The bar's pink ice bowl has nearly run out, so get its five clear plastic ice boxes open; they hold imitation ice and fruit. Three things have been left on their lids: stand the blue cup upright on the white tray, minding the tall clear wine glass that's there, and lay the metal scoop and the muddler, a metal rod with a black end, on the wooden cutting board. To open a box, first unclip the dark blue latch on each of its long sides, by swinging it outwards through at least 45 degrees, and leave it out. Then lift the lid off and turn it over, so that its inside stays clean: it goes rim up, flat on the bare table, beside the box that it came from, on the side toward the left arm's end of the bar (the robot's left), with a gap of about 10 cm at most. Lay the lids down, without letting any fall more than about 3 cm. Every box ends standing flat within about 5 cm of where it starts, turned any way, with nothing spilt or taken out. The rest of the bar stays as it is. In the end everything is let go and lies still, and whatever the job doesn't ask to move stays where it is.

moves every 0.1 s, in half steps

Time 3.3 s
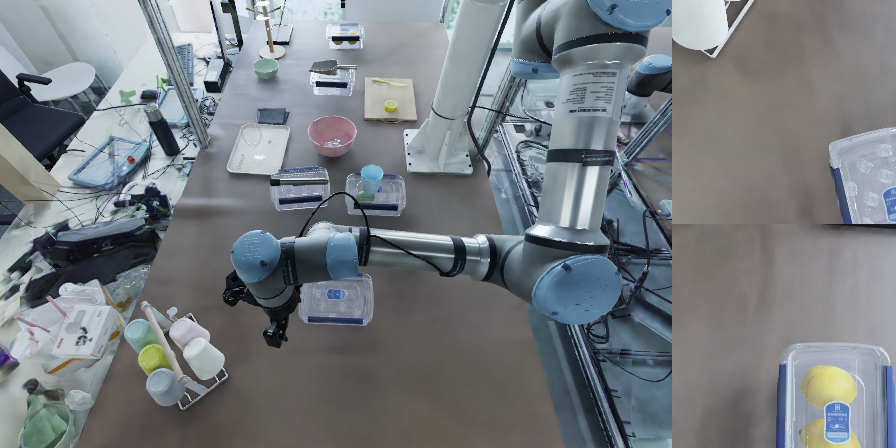C553 R510698744493600497500503600088 L472693323506600503528496596087

R500500500504454502500
R500500500506406503500
R500500500510362503500
R500500500513334505500
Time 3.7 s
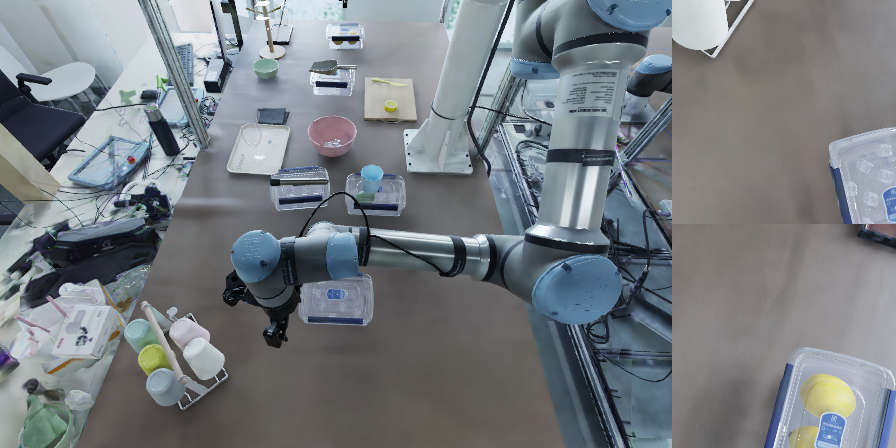C553 R509698744493600497477501597088 L472693323506600503528496596087

R500500500513318505500
R500500500513310505500
R500500498511352505500
R500500498506392503500
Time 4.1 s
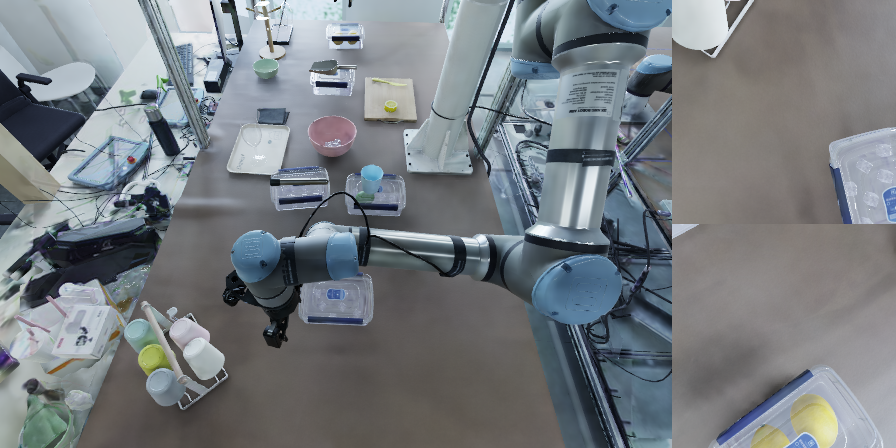C553 R509698744493600497416496554088 L472693323506600503528496596087

R500500498504430502500
R500500498502462502500
R500500500502482500500
R500500500500492500500
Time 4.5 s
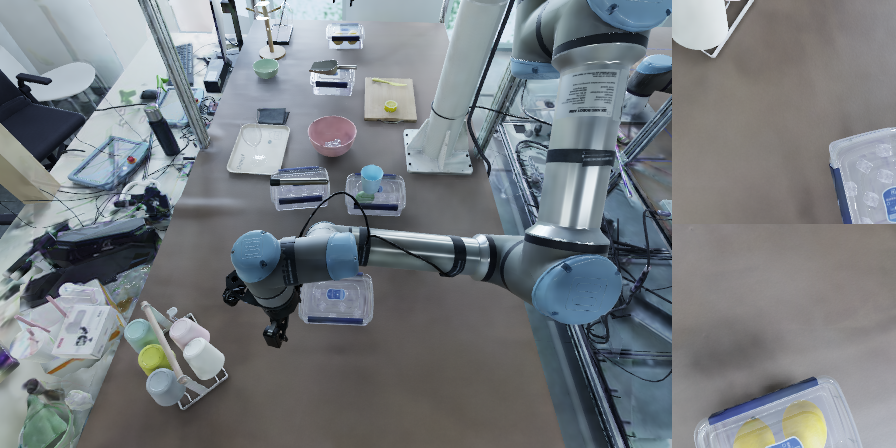C553 R509698744493600497406494534088 L472693323506600503528496596087

hold
R493500487502490500500
R477506450506472497500
R456516392510442495500
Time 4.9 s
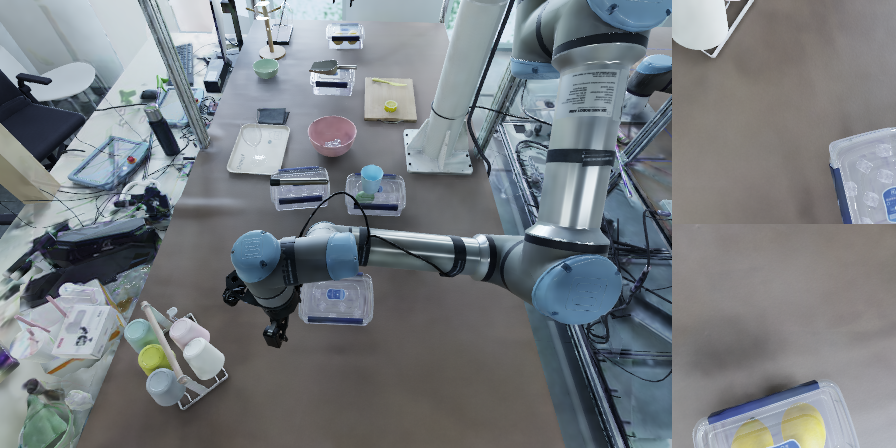C553 R509698743493600497405495531088 L472693323506600503528496596087

R439526324515406492500
R433540252517372490500
R447534286513392493500
R458544239511374493500
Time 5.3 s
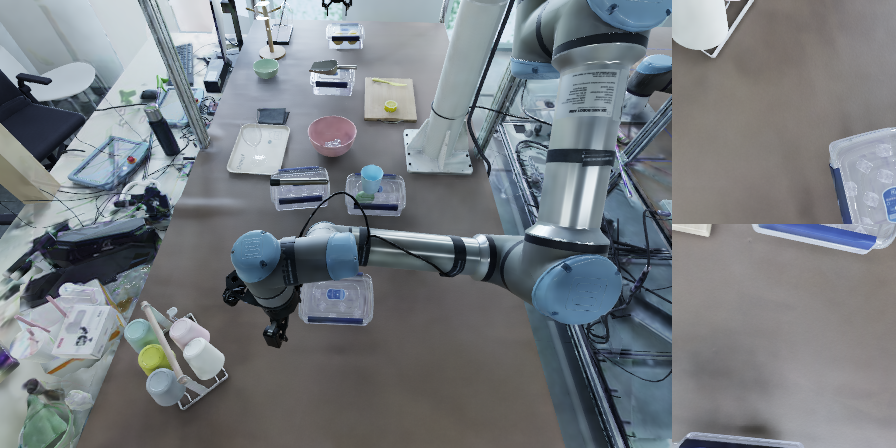C553 R502701722497600502400497490088 L472693323506600503528496596087

R477534303508406495500
R492542253505386493500
R513546211503370494500
R517538261501394494500
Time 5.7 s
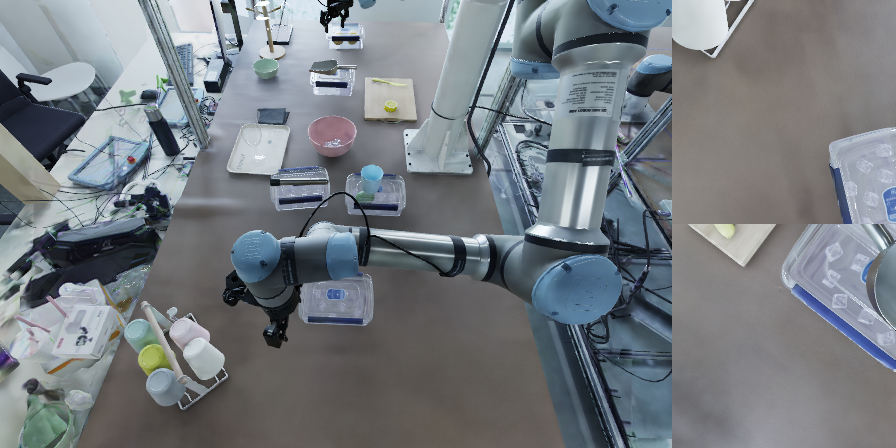C553 R499706694499600504415501447088 L472693323506600503528496596087

R540538236497384494500
R558534238495386494500
R553524295496412496500
R558520311494418497500
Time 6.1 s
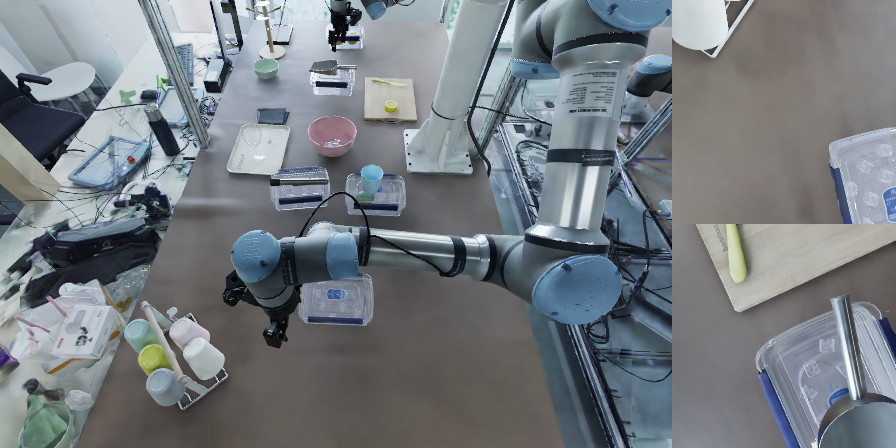C553 R504711660500600503454502411088 L472693323506600503528496596087

R549514356494438499500
R538508401494458499500
R523504437496474500500
R513502466498488500500
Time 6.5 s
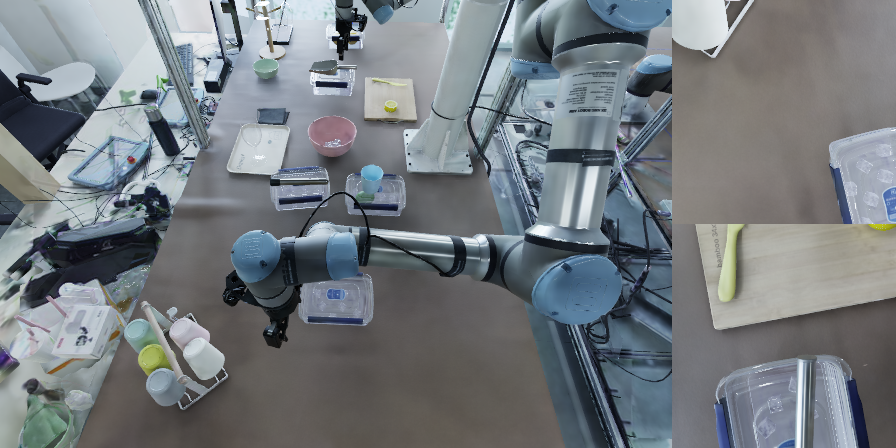C553 R509712647500600500473500404088 L472693323506600503528496596087

R506500483
R503500492
R502500496
hold
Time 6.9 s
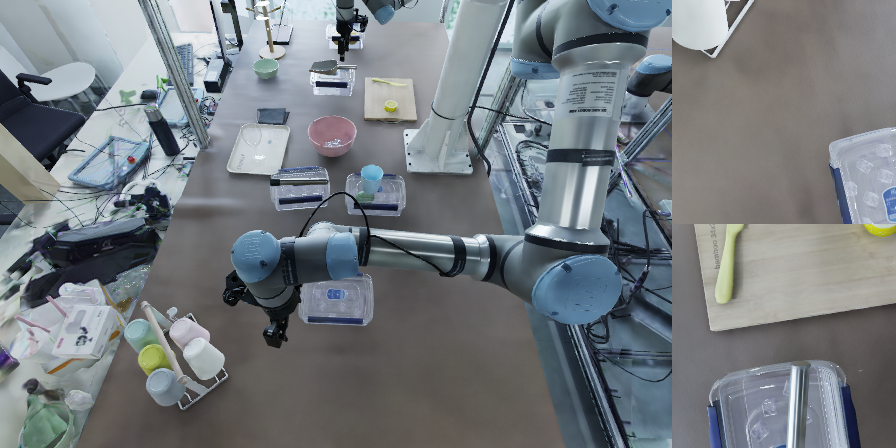C553 R510713645500600500476500403088 L472693323506600503528496596087

hold
hold
hold
R498506500500500500460
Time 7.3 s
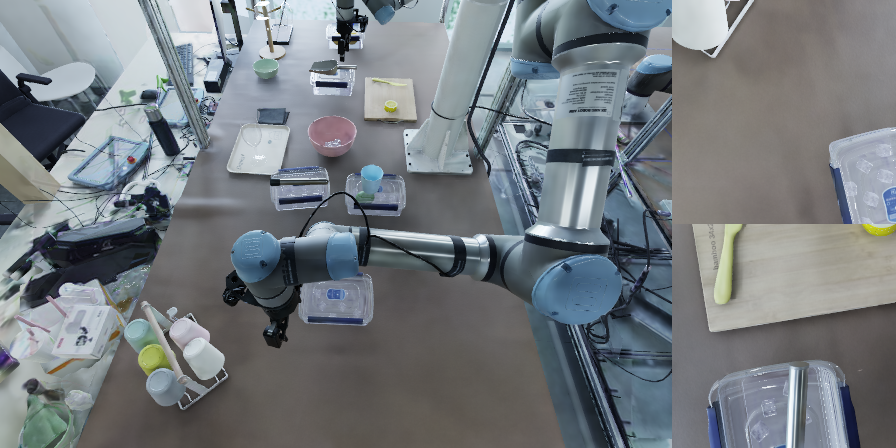C553 R510713644500600500475500403088 L472693323506600503528496596087

R496512500500502500460
R494522501500502500460
R490530503500504500490
R490536503500506500475
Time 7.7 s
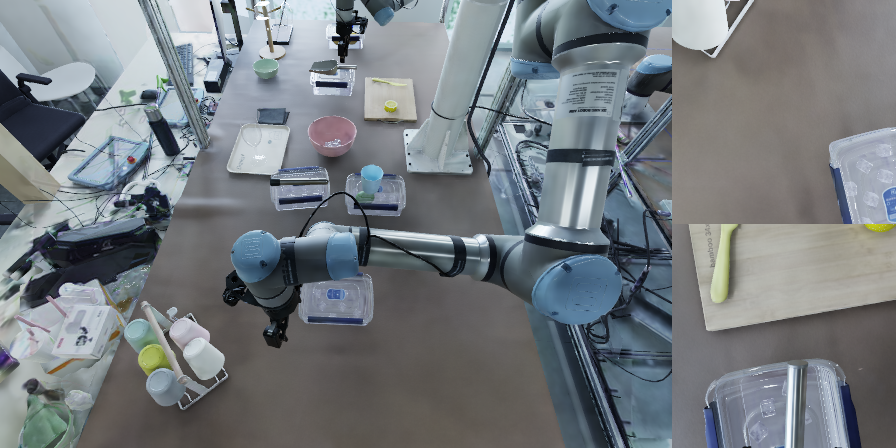C553 R509715644500600500474500403052 L472693323506600503528496596087

R490540503500506500490
R492542503
R494544503
R496544502
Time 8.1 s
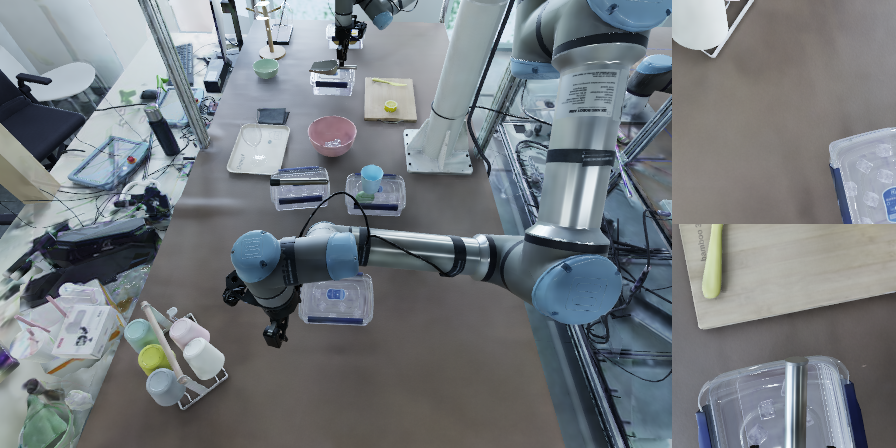C553 R508719644500600500472500404047 L472693323506600503528496596087

R498544502
R500540502
R500536502
R500528502
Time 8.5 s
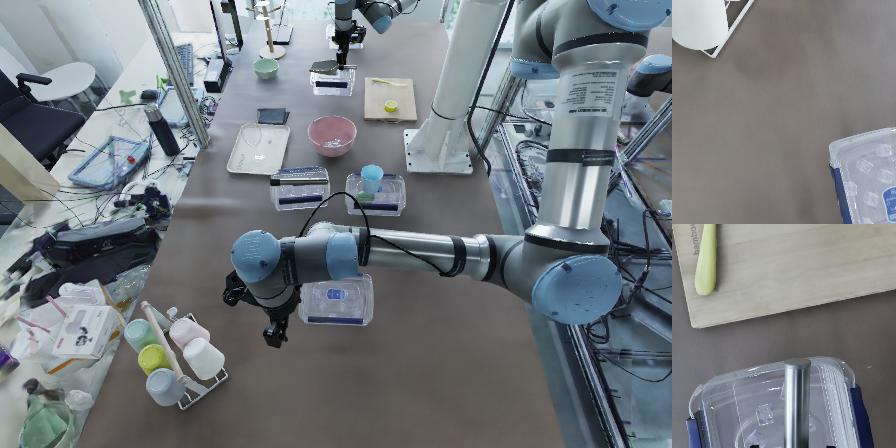C553 R508724644500600500472500404046 L472693323506600503528496596087

R500522504
R500514504500500500460
R500510502500500500460
R500506502500500500460
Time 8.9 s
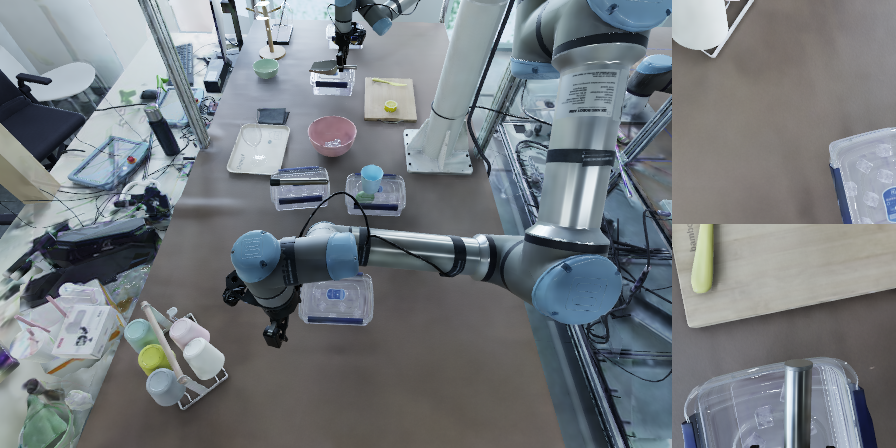C553 R508726644500600500472500404038 L472693323506600503528496596087

R500504504
R500504504500500498470
R500502504500500498484
R500502504500500498484
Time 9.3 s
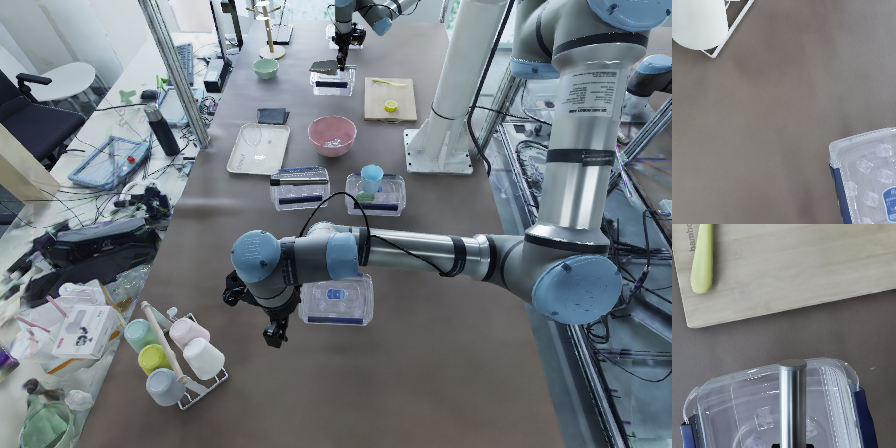C553 R508726644500600500472500404017 L472693323506600503528496596087

R500500502500500500484
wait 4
R500492500
R500484498
R500474498
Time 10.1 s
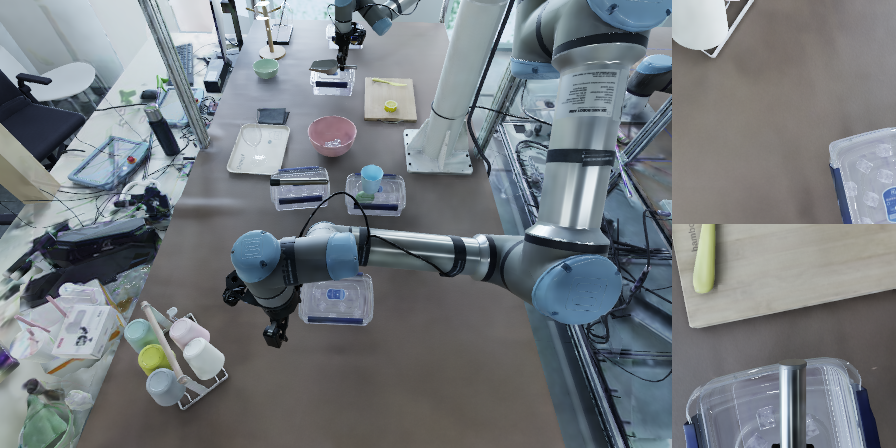C553 R508726645500600500472500404017 L472693323506600503528496596087

R500464498
R500458498
R500462498
R502460498
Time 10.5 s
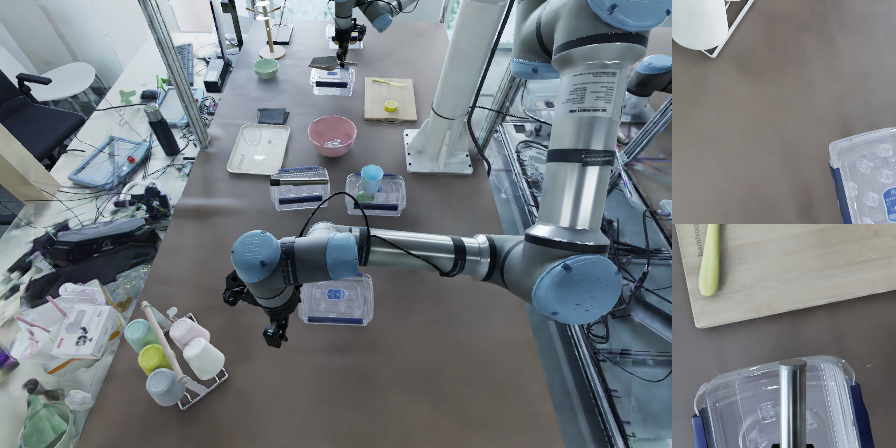C553 R508721645500600500472500404017 L472693323506600503528496596087

R502458498
R502454498
R502452498
R502450496
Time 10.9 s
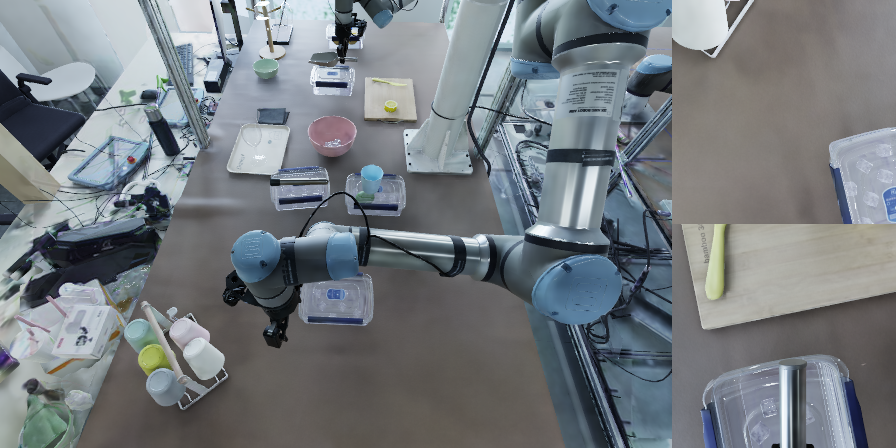C553 R508716645500600500472500404017 L472693323506600503528496596087

R502462496
R505462493500508500490
R507462493500514500490
R509458491500520500490
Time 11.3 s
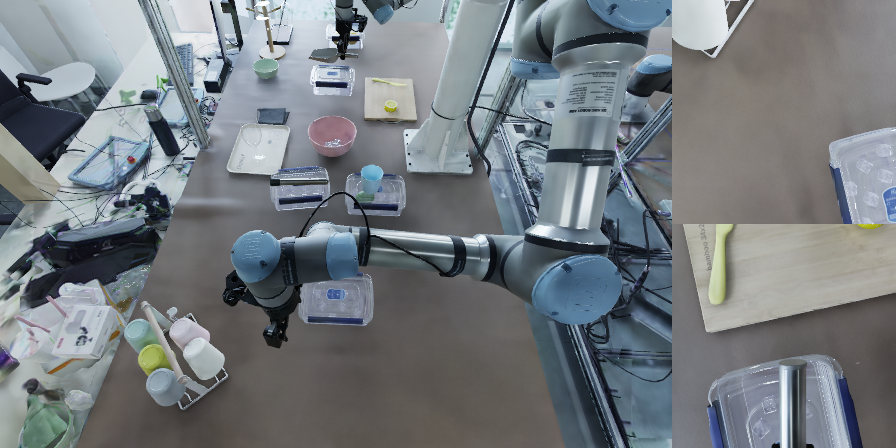C553 R508712645500600500470500405017 L472693323506600503528496596087

R511454491500522500490
R509462491500518500490
R511462491500518500490
R513460491500520500490
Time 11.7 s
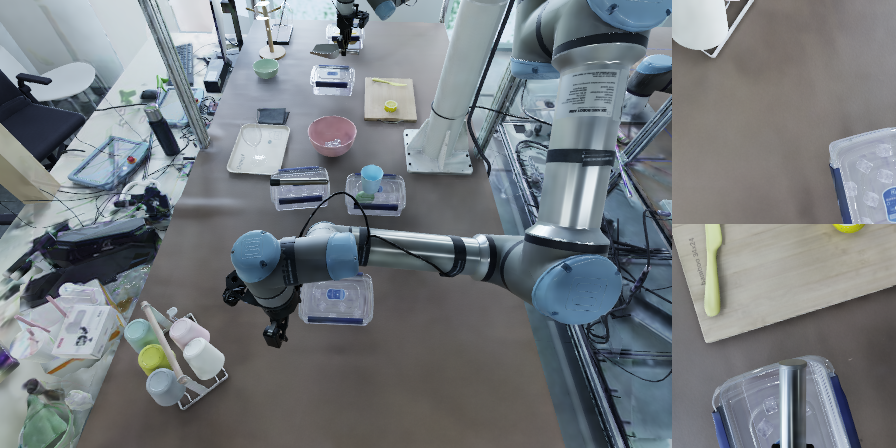C553 R510707644500600500461500408017 L472693323506600503528496596087

R511466491500518500490
R509470493500516500490
R509472493500514500490
R507478493500510500490
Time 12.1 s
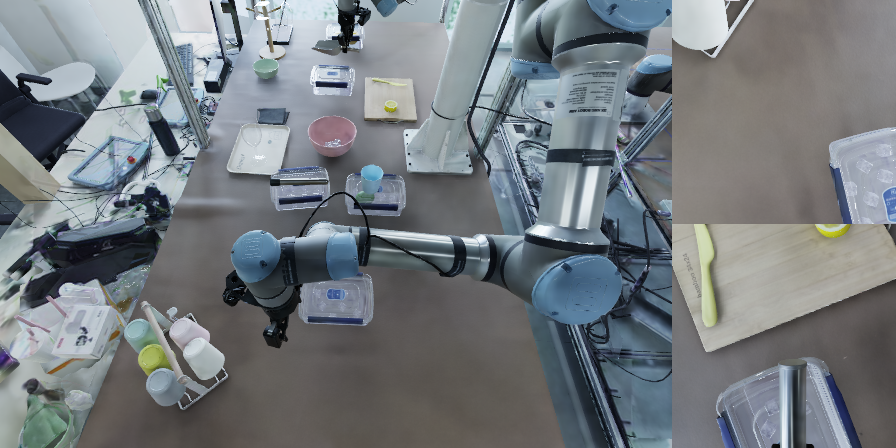C553 R511703643500600501455500411017 L472693323506600503528496596087

R505482493498508500490
R504488496498552500490
R502492496498598500490
R502496498500640500490
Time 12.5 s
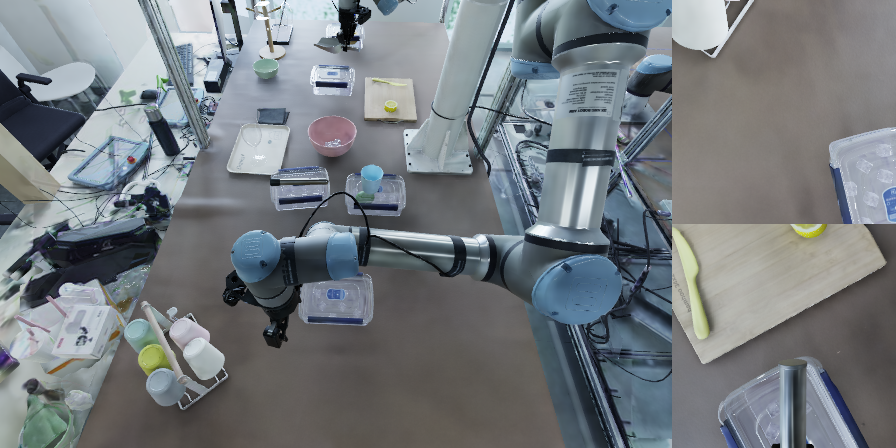C553 R512701643500600500439500421017 L472693323506600503528496596087

R500498498500668500490
R500498498500636500490
R500498498500596500490
R500498498500556500490
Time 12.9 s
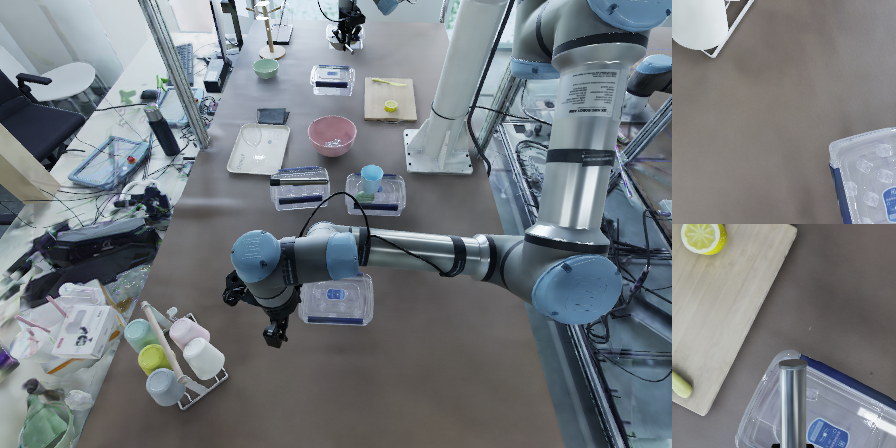C553 R512701643500600500406500466017 L472693323506600503528496596087

R500498498498528500490
R500498498498514500490
hold
hold
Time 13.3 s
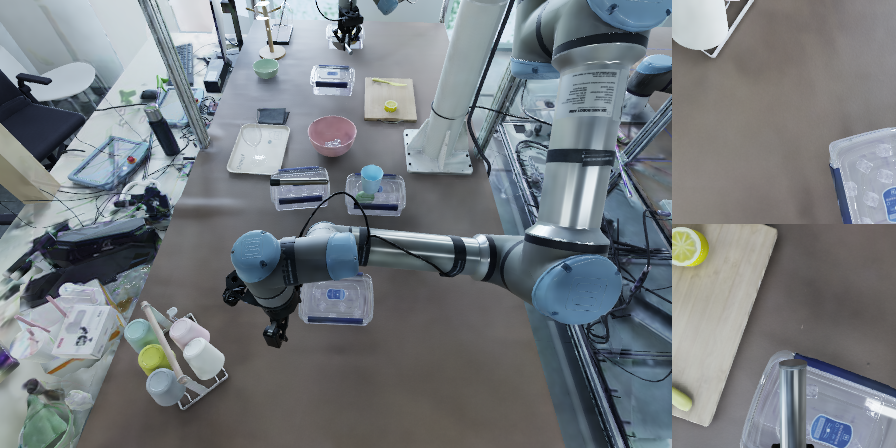C553 R512701643500600500403500475017 L472693323506600503528496596087

hold
hold
hold
R506506495
R518520484504498498490
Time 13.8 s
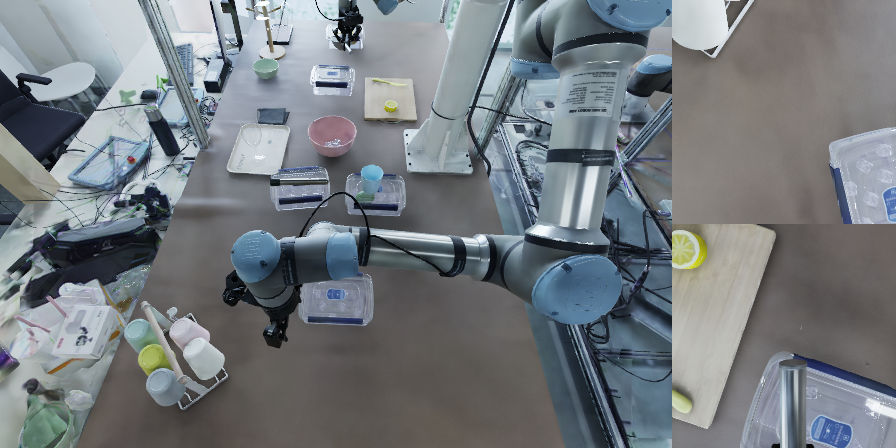C553 R512701643500600500403500476017 L472693323506600503528496596087

R543540465508498497490
R570564442510500497490
R602584419512500497490
R632598399512500499490
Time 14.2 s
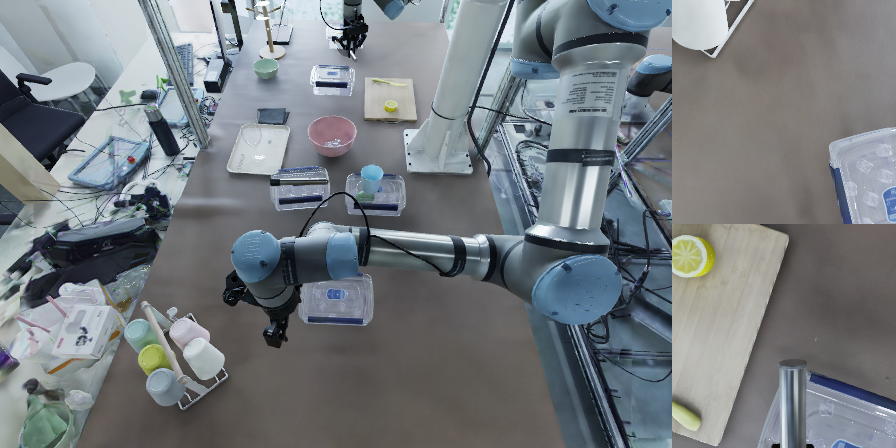C553 R517706638501600503403502476017 L472693323506600503528496596087

R659604384512502501490
R684604374508502501490
R703596370504502504490
R662570400
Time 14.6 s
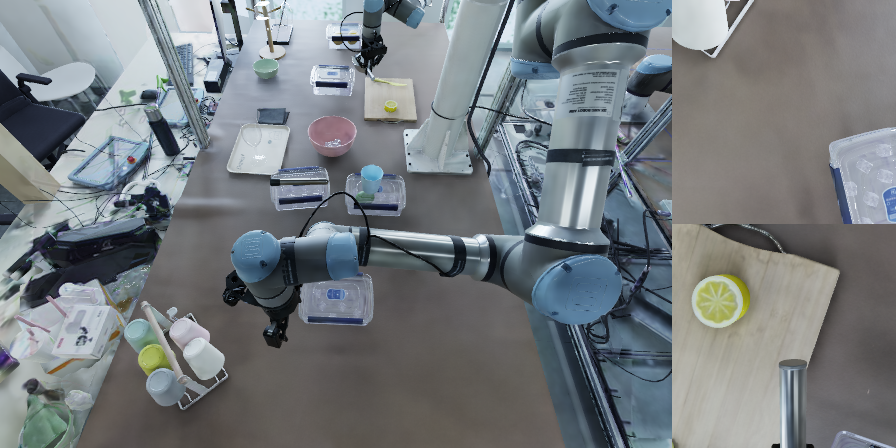C553 R540720622501600507403503477017 L472693323506600503528496596087

R670560401498502502490
R677548405494504503490
R689540403492506503490
R693530407488508501490
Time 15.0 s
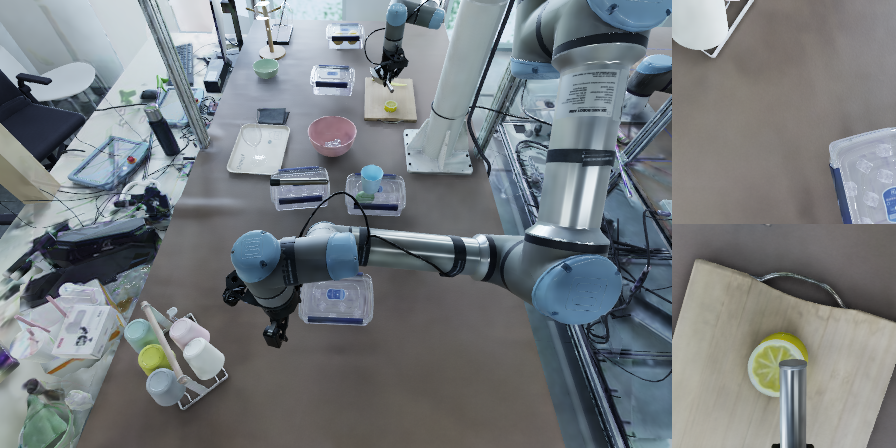C553 R561727610500600506402501479017 L472693323506600503528496596087

R682520418488508501490
R656510433488506499490
R617504451490506499490
R577500468494504499490
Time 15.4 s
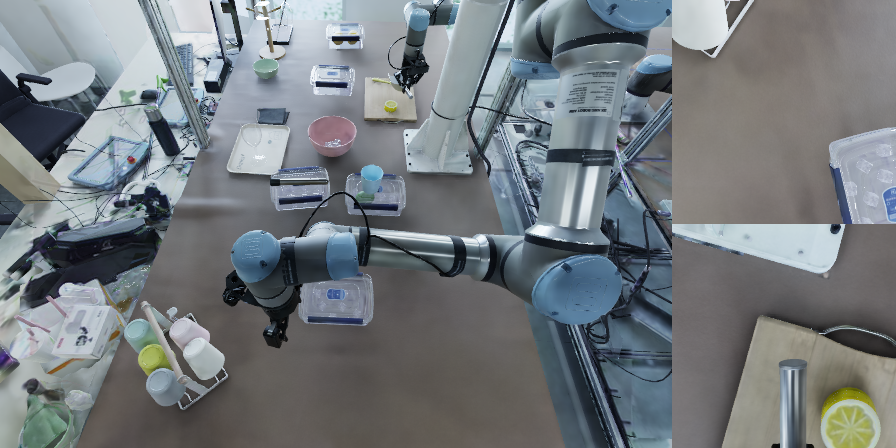C553 R580729602500600501402500482017 L472693323506600503528496596087

R546498481
R525498489
R512500495
R506500499
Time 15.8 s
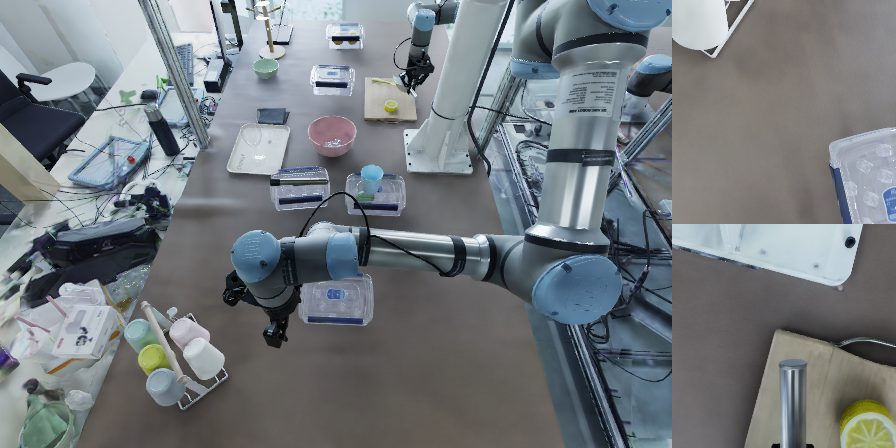C553 R584729600500600500401500483017 L472693323506600503528496596087

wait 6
R500506498
R500514498
R498524498
R498534498
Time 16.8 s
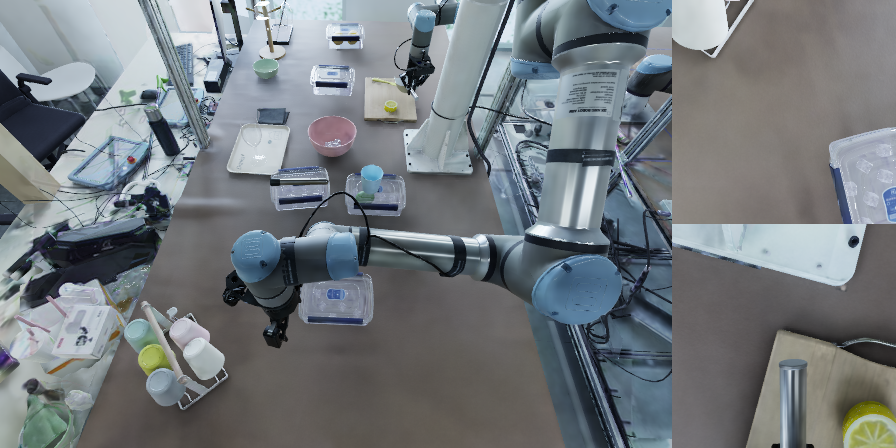C553 R584730600500600500402500482017 L472693323506600503528496596087

R498540498
R498544498
R498546498
R498546498
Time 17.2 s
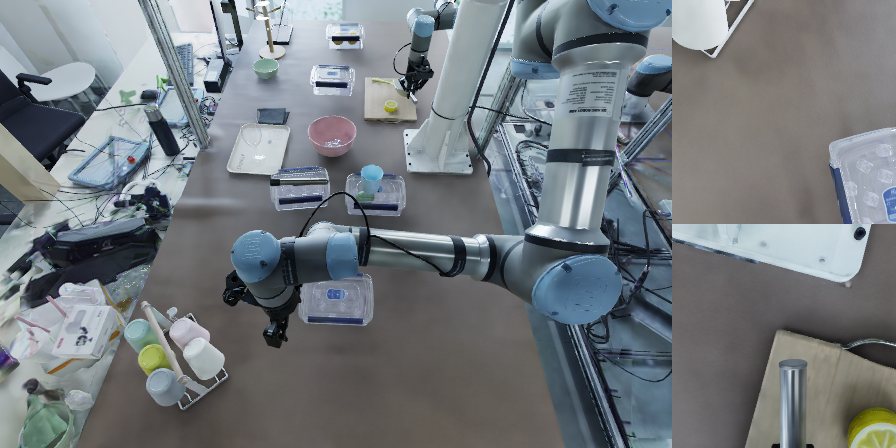C553 R584735600500600500402500482017 L472693323506600503528496596087

R498542498
R498536498
R498528500
R498522500
